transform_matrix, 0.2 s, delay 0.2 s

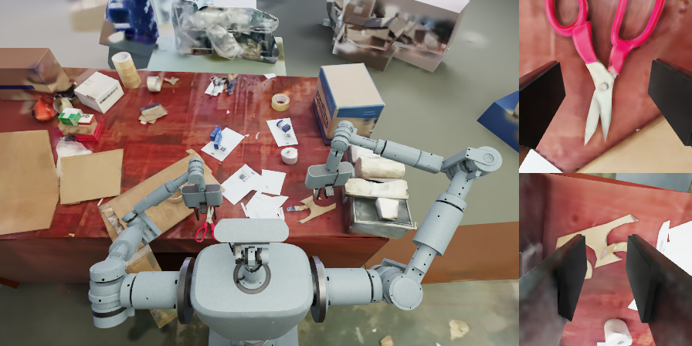R 384 -274 223, -1 -1 -100, -13 99 0, 31. L 379 203 58, -21 -1 -98, -6 100 0, 67. Camera -180 -7 1188, 57 -2 -82, -2 -100 1
right matrix: -0.992 -0.129 -0.005 0.384 -0.129 0.992 -0.005 -0.274 0.006 -0.005 -1.000 0.223; gripper: 0.031
left matrix: -0.976 -0.058 -0.209 0.379 -0.057 0.998 -0.009 0.203 0.209 0.003 -0.978 0.058; gripper: 0.067

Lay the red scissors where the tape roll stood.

right matrix: -0.992 -0.130 -0.006 0.384 -0.130 0.992 -0.005 -0.274 0.006 -0.004 -1.000 0.223
left matrix: -0.976 -0.058 -0.209 0.378 -0.058 0.998 -0.005 0.203 0.209 0.008 -0.978 0.055; gripper: 0.068
